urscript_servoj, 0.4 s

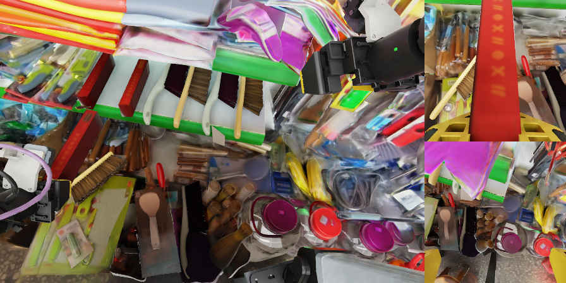R joints -13 76 98 -84 -7 -10, 270 -275 311, 48 1 -88, -2 -100 -3, 93. L joints 16 66 24 -9 25 25, 282 236 65, 66 -26 -71, -33 -94 4, 23. Camera 49 16 537, 51 -23 -83, -22 -97 13
servoj([-0.2355, 1.3307, 1.7110, -1.4645, -0.1220, -0.1769]) # right
rq_move(0) # right
servoj([0.2705, 1.1596, 0.4120, -0.1510, 0.4405, 0.4415]) # left
rq_move(191) # left

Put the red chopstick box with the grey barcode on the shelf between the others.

servoj([0.2695, 1.1508, 0.4084, -0.1053, 0.4347, 0.4423]) # left
rq_move(255) # left
